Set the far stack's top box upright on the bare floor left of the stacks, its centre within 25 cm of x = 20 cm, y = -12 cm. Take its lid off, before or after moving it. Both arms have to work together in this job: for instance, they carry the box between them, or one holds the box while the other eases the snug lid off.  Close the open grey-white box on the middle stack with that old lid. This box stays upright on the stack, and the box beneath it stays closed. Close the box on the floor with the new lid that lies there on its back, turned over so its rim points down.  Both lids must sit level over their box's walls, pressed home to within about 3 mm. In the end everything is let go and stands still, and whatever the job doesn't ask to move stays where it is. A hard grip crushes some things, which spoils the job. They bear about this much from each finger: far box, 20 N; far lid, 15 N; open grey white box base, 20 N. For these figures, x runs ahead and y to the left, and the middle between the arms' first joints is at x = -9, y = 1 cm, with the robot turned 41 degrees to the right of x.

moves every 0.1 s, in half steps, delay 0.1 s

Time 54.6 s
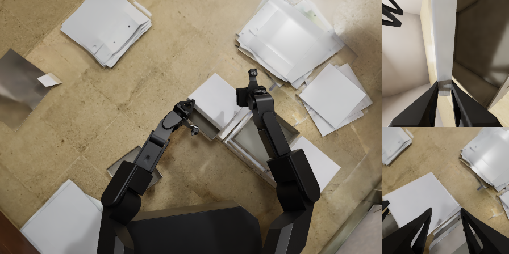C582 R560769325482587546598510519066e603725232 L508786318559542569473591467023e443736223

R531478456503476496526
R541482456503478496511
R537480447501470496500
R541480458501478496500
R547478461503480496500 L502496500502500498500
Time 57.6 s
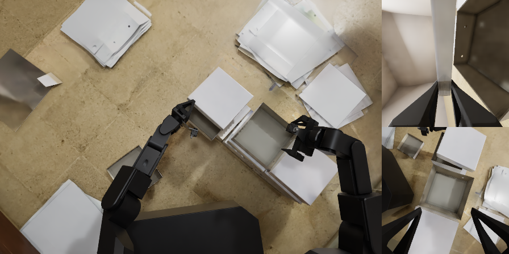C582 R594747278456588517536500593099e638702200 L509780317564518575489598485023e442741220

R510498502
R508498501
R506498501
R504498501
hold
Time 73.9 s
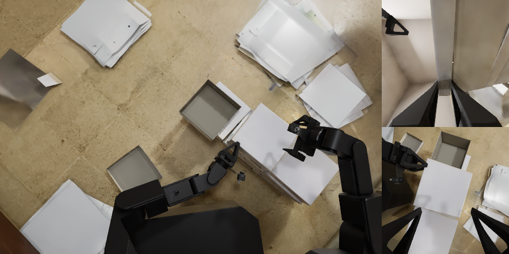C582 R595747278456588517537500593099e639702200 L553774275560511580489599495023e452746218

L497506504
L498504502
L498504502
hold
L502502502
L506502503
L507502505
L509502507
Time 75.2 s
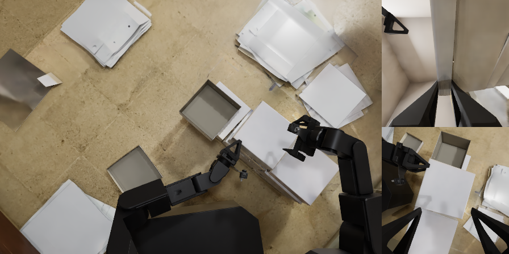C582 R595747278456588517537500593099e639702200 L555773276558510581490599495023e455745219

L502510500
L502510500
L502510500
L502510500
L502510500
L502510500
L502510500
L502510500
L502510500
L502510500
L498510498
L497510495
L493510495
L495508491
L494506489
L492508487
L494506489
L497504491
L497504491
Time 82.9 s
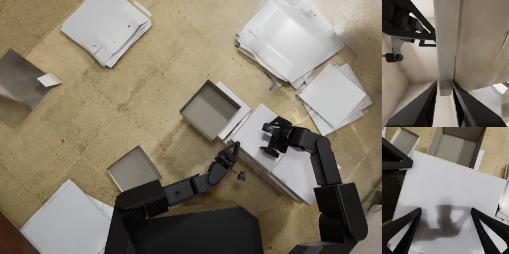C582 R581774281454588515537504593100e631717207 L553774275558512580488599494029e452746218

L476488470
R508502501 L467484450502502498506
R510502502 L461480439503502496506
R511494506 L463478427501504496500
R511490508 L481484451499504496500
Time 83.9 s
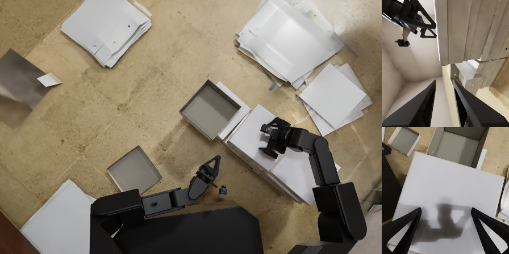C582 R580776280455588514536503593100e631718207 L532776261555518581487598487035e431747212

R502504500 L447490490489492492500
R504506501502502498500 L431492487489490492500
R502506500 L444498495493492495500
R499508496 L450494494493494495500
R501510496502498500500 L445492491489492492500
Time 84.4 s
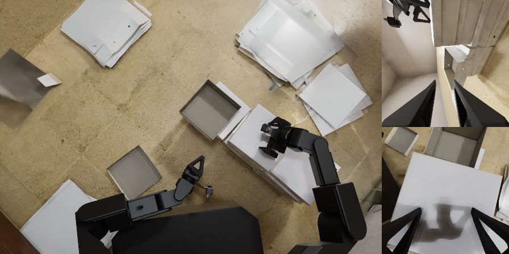C582 R581777281456588516537502593100e631718207 L518779259550524583489597478035e419746207

R499512496 L431492489489490492500
R499512494500500498500 L444498495492492497500
R499510494 L453496493493494495500
R499508496 L449490492491492493500
R501508496 L431494491491490495500
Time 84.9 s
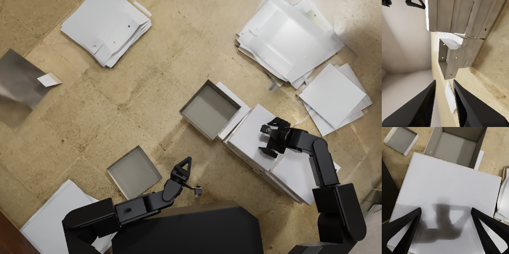C582 R580777281455588518536500593100e631719206 L505781257545532583492595468035e410744201

R501508496 L444496495494492497500
R503508496 L450494496493492495500
R501506496 L447492492489492492500
R500506498 L432492492491492495500
R500506498 L444494497494492497500
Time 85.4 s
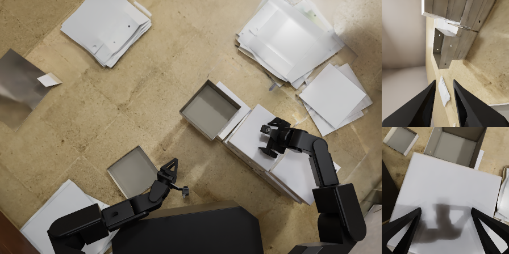C582 R581777281455588518536499593100e631719206 L490784256541539583496591459035e400740195

R500506498 L450496496495492495500
R500506498 L451496492489492492500
R500506498 L432500492488488496500
R500506498 L443494499494490499500
R500506498 L454498497491490495500
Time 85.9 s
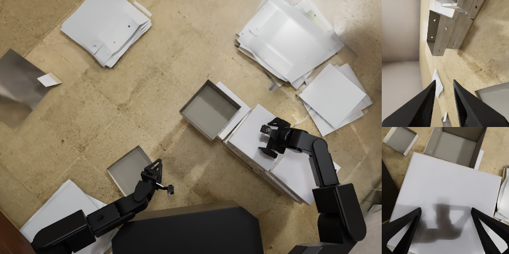C582 R581777281455588518536499593100e631719206 L474787254534547582500587450035e391735188

R500506498 L448504496487488492500
R500506498 L434508496484486496500
R500506498 L445502500490490498500
R500496498 L453504505490488498500
R500488498 L444516506483484495500
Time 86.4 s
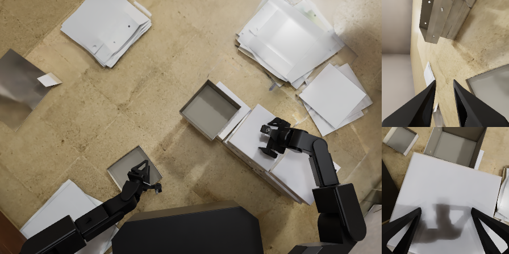C582 R581777281456588518537499593100e631719206 L461791252529556577508579440035e385730183

R500482498 L444512508486484498500
R502474500 L423522512482480501500
R498466502 L425530511476478498500
R502470502 L443514517488482500500
R478456511 L452508521492484501500
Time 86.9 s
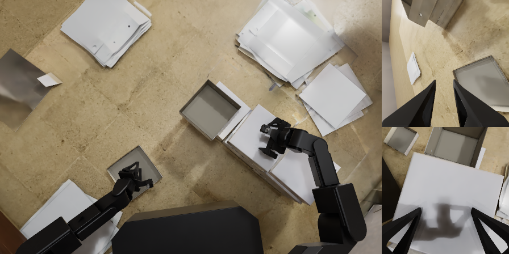C582 R581776280457589516538502593100e631719207 L450799250522570567519565426035e383728180

R453442519 L457512516486484498500
R430430523508496503500 L451516519484482500500
R447450514505496505500 L462502524494488501500
R435472504504498503460 L465498531496488501500
R431482501500506498460 L463504527490484500500
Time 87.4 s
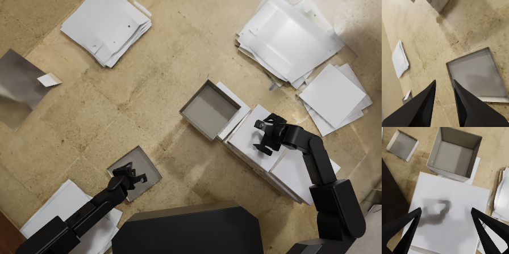C582 R574768284459590518541501591093e629718209 L443806249517580558528552420035e382727180

R404476495502500500460 L457508530488482500500
R426478495502494502480 L471498530494488499500
R434480496502498502500 L475498533496488499500
R435480504502508498500 L475504529488486498500
R411480498502504498500 L467510531486484500500
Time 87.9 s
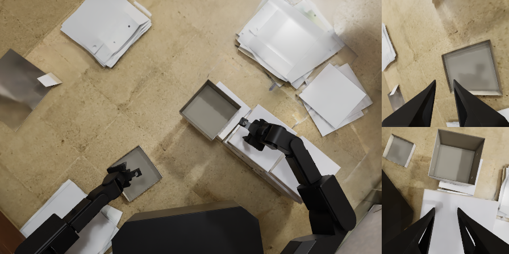C582 R560768283464592518549502587044e625722213 L435812249512587547538540416035e382727181

R426480495 L474498534496488499500
R434480498504498503500 L477498533496488499500
R439482503503508496500e472494534 L474508526488484498500
R417482499503506496500e461494545 L468512534486482500500
R428478495504494501500 L474498534496488499500
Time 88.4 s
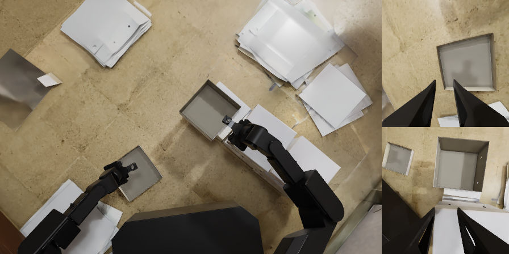C582 R545769283469593519557502582044e618726219 L430819249509593534547526416035e384728184

R436490498502496502500 L474500534496488499500
R442506507501508496500 L469510528488486498500
R424510508501508496500e447500544 L465518533486482500500
R420524508500502500500e445498544 L472532540490484500500
R450536521503502496500 L479548541496490501500
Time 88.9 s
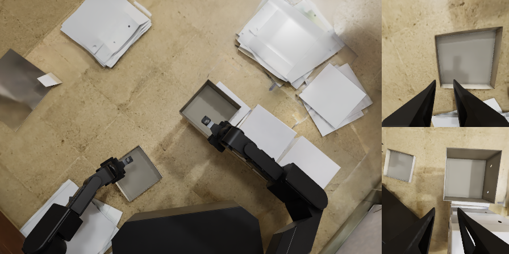C582 R528773282472594519560501580044e607729227 L424826250508597522556514418035e388730188

R472546524499508496500 L486552538496490501500
R479532515 L488532528498492502500
R482526511 L485510520
R492528513500502500500e486494512 L490494515
R492534511e484494514 L492490513
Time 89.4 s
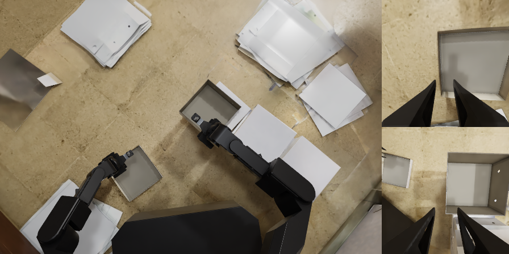C582 R522782286475594521563500578044e599731231 L423835254508598519560511421035e395735194

R491524509498500498500 L494490513
R488506514 L496490514
R488502512502500500500 L496490514
R492502513 L496490514
R492502513 L498490514
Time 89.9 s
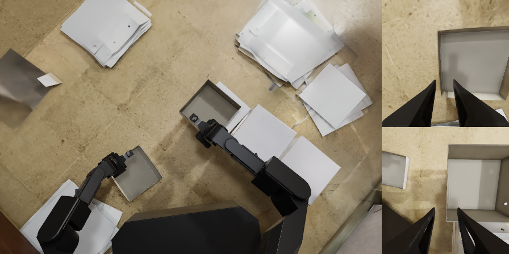C582 R520789286476595519564501577044e596732232 L423835254508598519560511421035e395735194

R492502513502502500500 L498492510
R494504511 L497498504
R491498507
R495494507
R497492506
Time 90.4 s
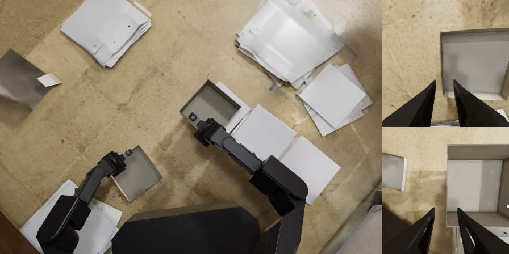C582 R519791288477595519565500576044e594733233 L423834255507598520560512421035e395734195

R497492506
R495492505
R497492506
R497492504
R497492506
R497492504
R499494504
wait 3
R518488478
R535476457
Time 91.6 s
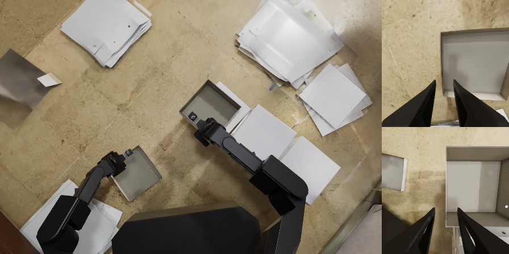C582 R519790288477595520565500576044e594732233 L423834255507598520560512421035e395734195

R530480462
R539492455
R541484448
R529484456
R535484459
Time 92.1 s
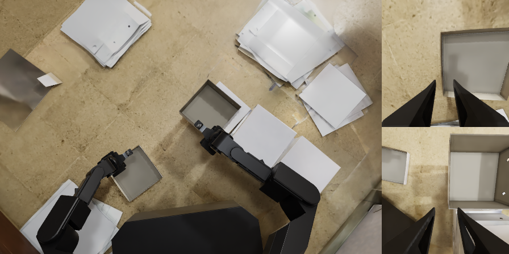C582 R526785279477595521564498577044e603731228 L423834255507598520560512421035e395734195

R538478449
R531486456e542480476
R536492465e542476478
R540490464
R547490459
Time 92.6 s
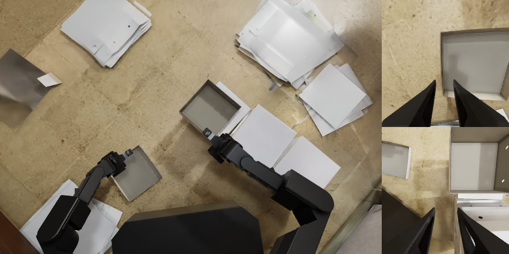C582 R533782271477595521565499576044e612728223 L423834255507598520560512421035e395734195

R551500461
R541508470
R537504483
R531500497
R529500498
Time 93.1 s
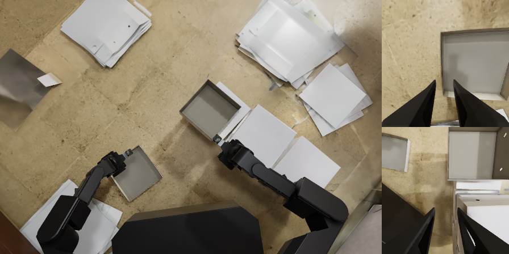C582 R542781267477595521564499576044e620724218 L423834255507598520560512421035e395734195

R524504500
R526504502
R526504502
R528504504
R528504504
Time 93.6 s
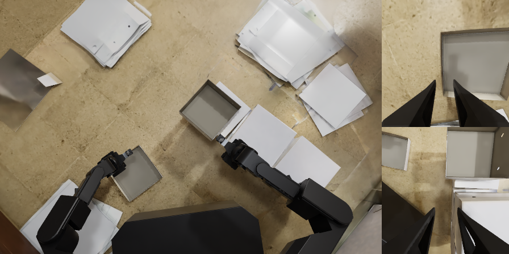C582 R545780267476595521563499577044e623722216 L423834255507598520560512421035e395734195

R527504506
R525504506
R522504503
R518502501
R516502500
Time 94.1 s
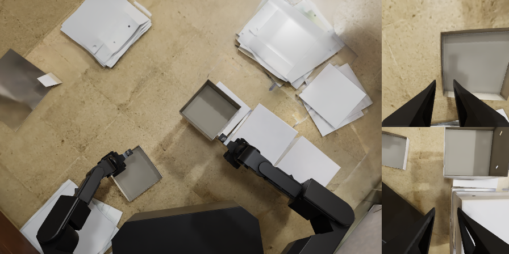C582 R547781268476595521563499577044e623722216 L423834255507598520560512421035e395734195

R506504499
R496502499
R476506500
R463506502
R442512519
R440518537
R458514534
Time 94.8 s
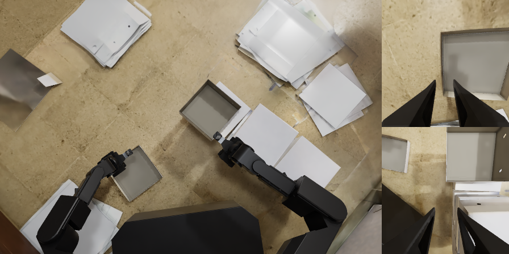C582 R540782270476595520565500576044e618725219 L423834255507598520560512421035e395734195

R462514535
R455520540
R462516535
R457514530
R465516531
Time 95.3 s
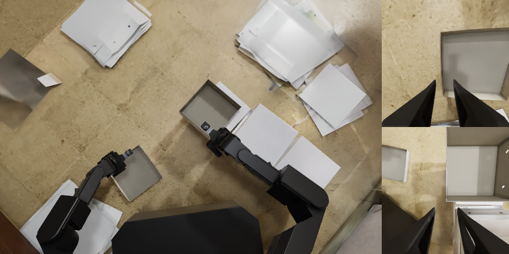C582 R530786278476595520565501576044e607729227 L423834255507598520560512421035e395734195

R468516538
R471508520
R479508515
R483508518
R477506519
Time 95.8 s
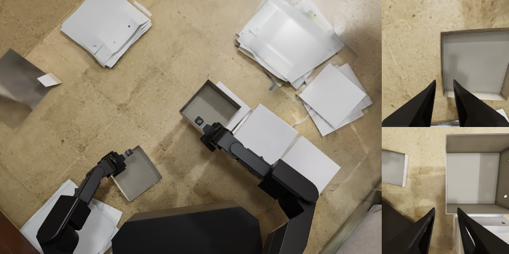C582 R525789284476595520566501575044e600730231 L423834255507598520560512421035e395734195

R476504514
R482506511
R488506512
R486504512
R484502512
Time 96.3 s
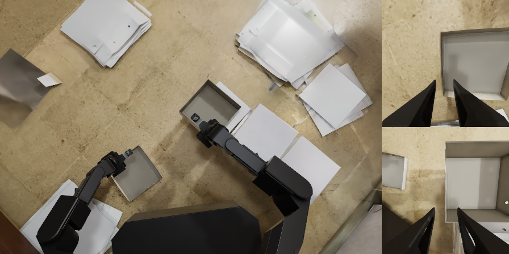C582 R521790287476595520566501575044e596731233 L423834255507598520560512421035e395734195

R485502508
R489502504
R494500501
R494498501
R494498501
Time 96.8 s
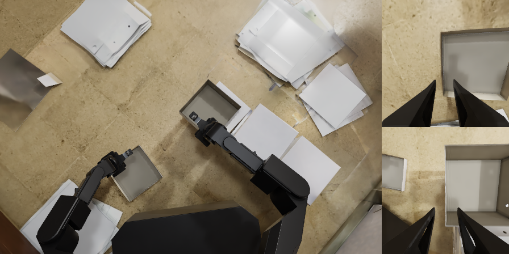C582 R520791288477595520566501575044e594731234 L423834255507598520560512421035e395734195

R494498501
R494498501
hold
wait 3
R498514502 L497520508
R495528505 L492540513502498498500
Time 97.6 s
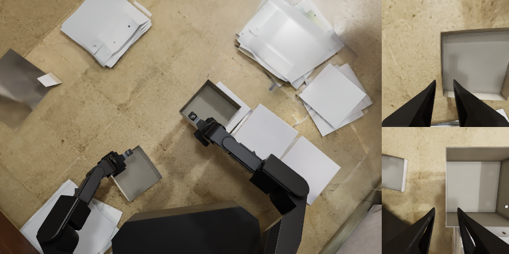C582 R519791289476595520565500576044e593731234 L422834256507598520560512421035e396735195

R493540503498498500480 L492554513500496500489
R496542501498500500480 L499554508498500500489
R500532500498502500491 L497540504498500502494
R501532496 L492532499
R499536494 L496530499
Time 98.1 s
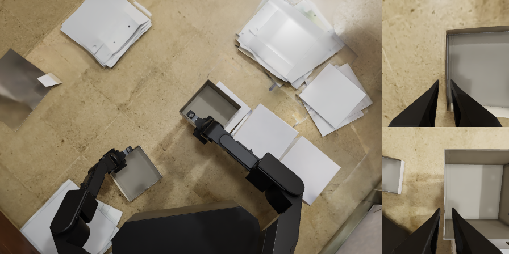C582 R517795292475594522565499576023e590732235 L421843260508597522561513422023e403739200

R497538491 L500530498
R500532490 L507522497
R500526490 L503516496
R499526492 L501516494
R497528491 L503516496
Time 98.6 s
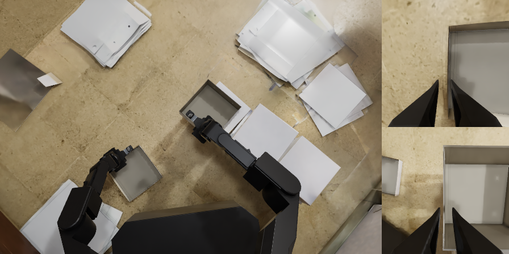C582 R516799292476594522565499576024e588733236 L420848261508597522561513422023e408741203

R498530490 L507518497
R500532490 L507520497
R502526490 L505514497
R504520488 L503508494
R502514488 L503506494
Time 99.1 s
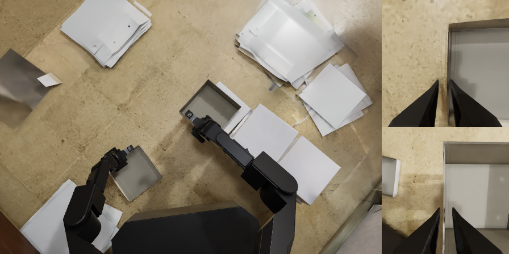C582 R515803293476595522565499576024e586734236 L421850261508597522561513422023e412742205

R502514488 L503504494
R502514488 L503504494
R502514488 L505504495
R502510490 L505504495
R501504496500500500482 L505504495498500500482
R500500500500500500482 L505504495498500500482
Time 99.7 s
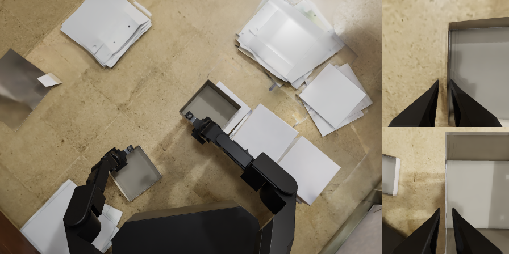C582 R516804292476595521565500576018e586735235 L421850261508597522561513422018e412742205

R500500498500500500493 L505504497500500500493
R500500500500500500505 L504502499
L505504497
L505504497
L503504496
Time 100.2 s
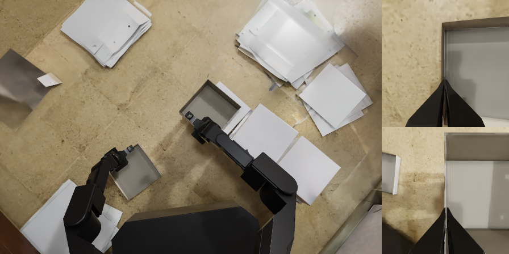C582 R516804292476595521565500576002e586735235 L421851261507597522561513422003e411742205

L505502497
L505504497
L503504496
L503502496
L503502496
L505502497
L501502496
L501504496
L501502496
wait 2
L498502498
R498486498 L499478496494500497500
R494472497 L501454494493500495500
R492460501 L504434503494500489500
R487452504 L488420514498498490500
R489448508 L486412528501500492500
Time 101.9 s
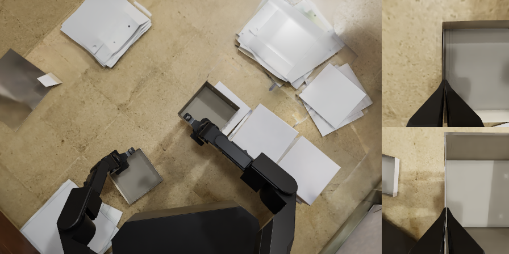C582 R514803289477596519564500577002e586735235 L423847255511599512561503421002e406740202

R490442513 L494406536501500492500
R498454516 L495424546507500495500
R503468517 L493446547510500498500
R508480515 L491466535508500499500
R508482515 L489468533508498499500
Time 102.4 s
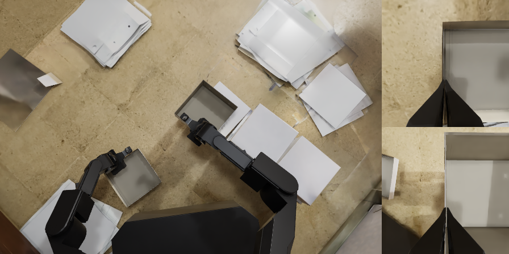C582 R512797289477595519563500578002e586733236 L423838255515599508561497421002e400736199

R508482515 L487468532506498499500
R508482513 L487468532508498499500
R506484513 L485472530508498501500
R501488508 L492484515
R498496502 L499494506
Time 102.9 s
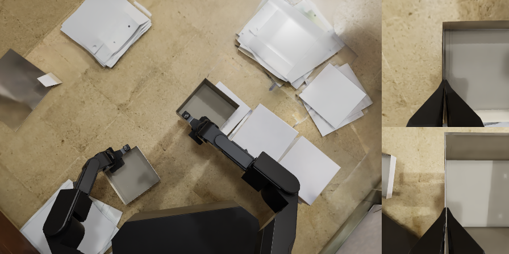C582 R513795290477595520564499577002e587733236 L422834258515598510561499421002e399734199

hold
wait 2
L497470506508496487500
L493440509518494474500
L477424507522492473500
L476428498520490473500
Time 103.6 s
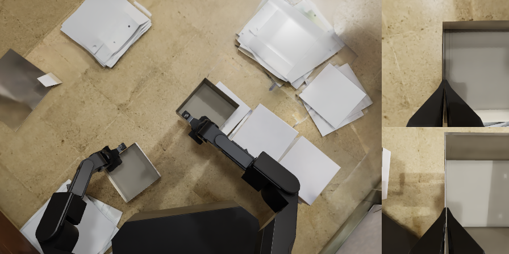C582 R513795291476595520564499577002e587733236 L421826261526594520563500423002e394731196

R475498480500498500500 L494444497516494476500
R451498462500496500500 L504462490511498479500
R434500445500490500500 L504472486509496481500
R441506452498490500500 L498488484504496486500
R442514446498490500500 L493486483504496486500
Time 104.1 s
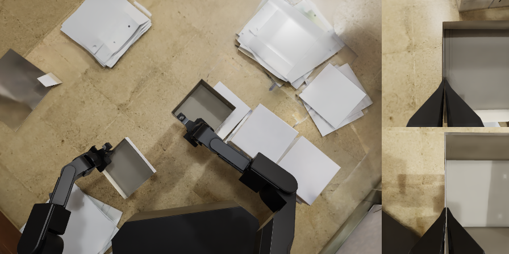C582 R506792287476595521564499577002e585733237 L419810264541583536567499426002e384725187

R448520445498492498500 L496478487507496483500
R435520433496488499500 L492472487509496483500
R446516445498490500500 L492486485506496489500
R449522448498490500500 L495486483506496487500
R452532444498492498500 L498480486507496483500
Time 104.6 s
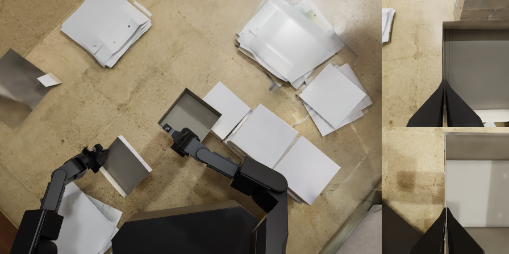C582 R494792278474594520560500580002e578737237 L417801265550573546569497428002e381723182

R442540432498490498500 L492472487507496483500
R451532440496488499500 L492484489504496488500
R460538447498490500500 L494486487506496489500
R463546452500492498500 L498480488509496483500
R457562437496488497500 L494474487509494481500
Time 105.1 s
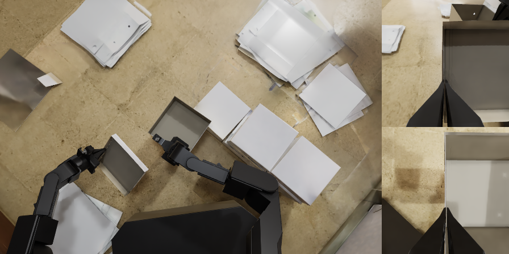C582 R485797268473594520556499583002e571742235 L417791266558561554571495429002e378721178

R462550444496490497500 L490486488504494488500
R475552456497494495500 L494488487504498488500
R472556457499492496500 L498478490507498481500
R464568444499490496500 L489474490509494481500
R472556447496492497500 L483490489504494490500
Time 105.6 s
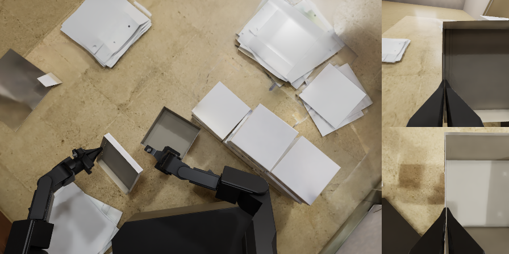C582 R476806259471594518550499587002e564747232 L416781267565545561571491431002e377720174

R475554452497492495500 L490490486504494488500
R472558457501492496500 L497476491509496481500
R464566444499490496500 L493472491509496481500
R476554448497492495500 L489488492504496488500
R484558461497494495500 L487484490504494486500
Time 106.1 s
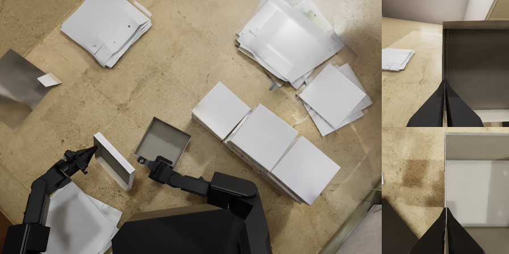C582 R468817249470594515544499590002e557752228 L414772268568530567573488432002e375719171

R484568471 L489470492509494479500
R485570465499496494500 L489474490509496483500
R492570462497496495500 L491496493501496492500
R499562480 L498514490
R507556491499500494500 L500520488
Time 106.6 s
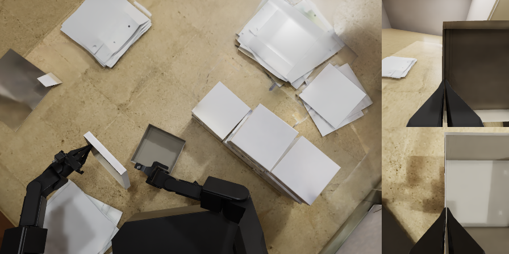C582 R464828244469594514542500591002e550755225 L412763268568516571573485434002e375718169

R508550489499498494500 L500518488
R500542484 L498518488
R500536484 L498518488
R500532484 L499514492
R500530484 L500504498
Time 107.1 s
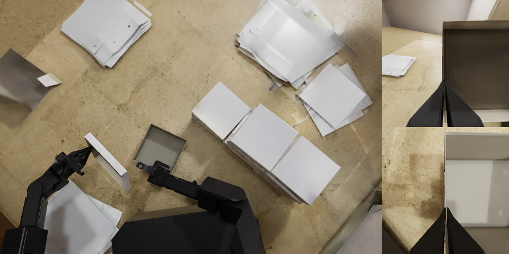C582 R464836245470594514542499591002e547756223 L412765267568517571573484434002e375719169

R501530482
R501530482
R501528482
R500522484
R501516482
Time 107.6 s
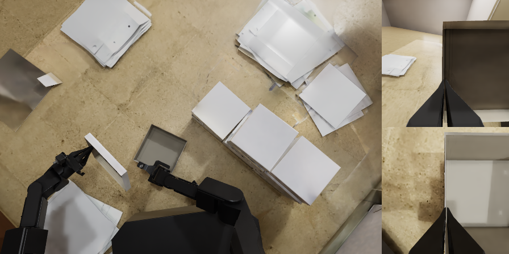C582 R465839245470594514542499591002e546757222 L412765267568517571573483434002e375719169

R499514482
R499514482
R499514482
R499514482
R498510486
R499504494
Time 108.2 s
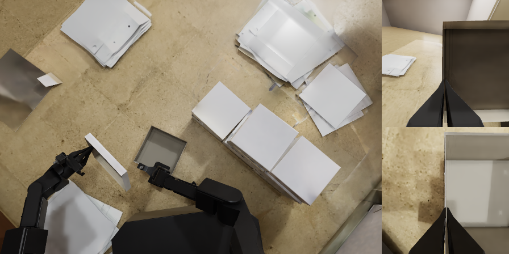C582 R465841243471595514541499591002e545757222 L412765267568517571573483434002e375719169

hold
hold
R500500500500500500515
R500500500500500500515
R500500500500500500508
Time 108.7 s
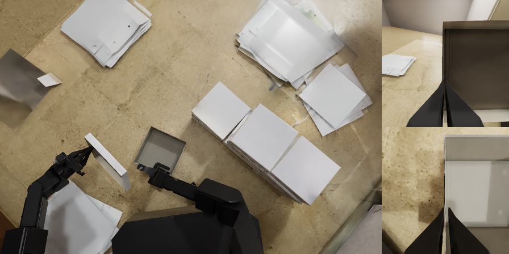C582 R465841243471595514541499591012e545757222 L412765267568517571573483434002e375719169

hold
hold
hold
R500500500500500500511
R500500500500500500511
R500500500500500500507
